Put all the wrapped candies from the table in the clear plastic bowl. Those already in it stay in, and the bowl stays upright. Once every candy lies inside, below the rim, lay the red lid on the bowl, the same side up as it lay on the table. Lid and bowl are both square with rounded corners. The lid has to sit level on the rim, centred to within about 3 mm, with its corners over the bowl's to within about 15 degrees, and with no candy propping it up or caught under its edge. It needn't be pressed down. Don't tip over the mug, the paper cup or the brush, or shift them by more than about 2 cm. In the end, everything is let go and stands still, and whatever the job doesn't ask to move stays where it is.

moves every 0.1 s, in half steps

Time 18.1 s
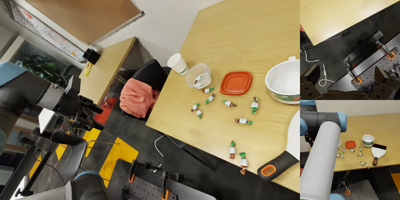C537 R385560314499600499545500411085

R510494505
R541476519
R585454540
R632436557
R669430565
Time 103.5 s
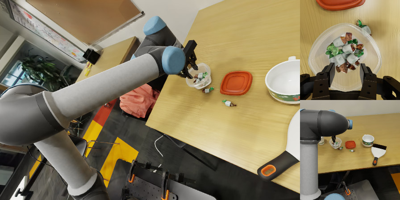C537 R455623378500600500432500426040

R509470489
R511468486
R510470485
R509468483
R511464480
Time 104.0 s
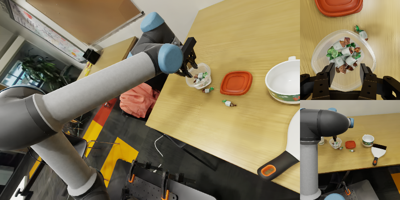C537 R457618375500600500432500426040

R509474487
R504484493
R501492498
R501492498
R502492499
R502492499
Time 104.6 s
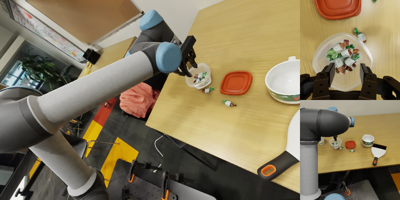C537 R457616374500600500432500426040

R502494499
hold
hold
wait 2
R532520453500508500500
R588560347500528500500
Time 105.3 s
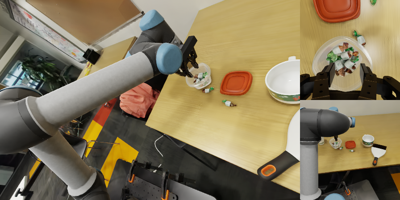C537 R461617369500600500430500428040

R623594247500544500500
R585568310500534500500
R546544367500522500500
R515516454500508500500
R510514462500506500500
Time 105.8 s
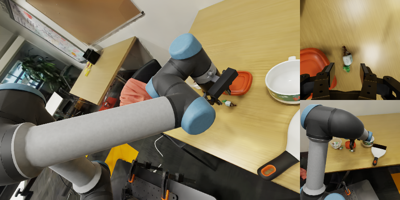C537 R476630334500600500417500444040

hold
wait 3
R499514502
R499526502500502500500
R498536501500504500500
R498536501
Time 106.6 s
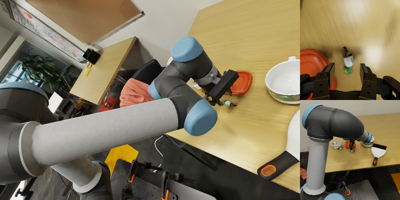C537 R476633335501600500416501445040

R496526501
R496528501
R496532501
R496540501
R494536502
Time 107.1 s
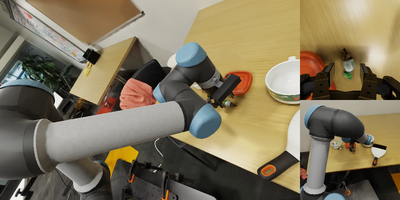C537 R476639335501600500416501446040

R494526502
R496514499
R498508499
R498506499
R499506498501502502489
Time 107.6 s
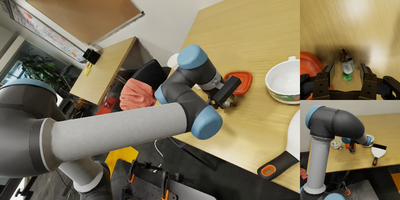C537 R475641335501600500416501446040

R499506498501502502489
R499504498500500500461
R499502498500500500471
R499500498500500500473
R500500500501500502481
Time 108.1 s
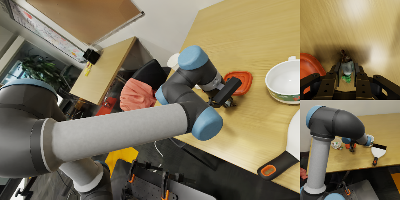C537 R475641335501600500416501446019

R500488500500500500481
R500476500500500500481
R499466498
R500464500
R502462499
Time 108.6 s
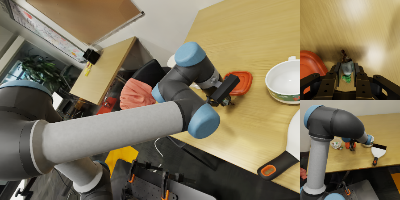C537 R475636334500600500416500446019

R502460501
R502462501
R505462503
R504462501
R504458501
